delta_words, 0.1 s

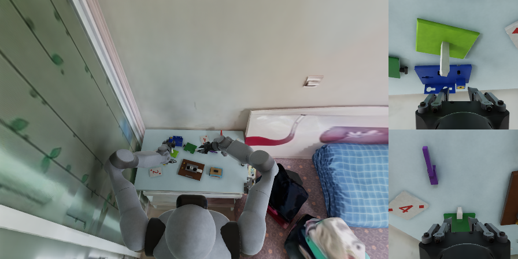R 9 1360 747, -60 75 28, -43 -1 -90, 33. L -199 1353 827, 6 62 78, -100 -1 9, 37. Camera 1396, -1 83 56, 100 2 0

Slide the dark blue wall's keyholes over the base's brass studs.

R up 1 away 1 tipaway 0 close 1 L left 3 down 5 away 4 tipaway 0 close 1
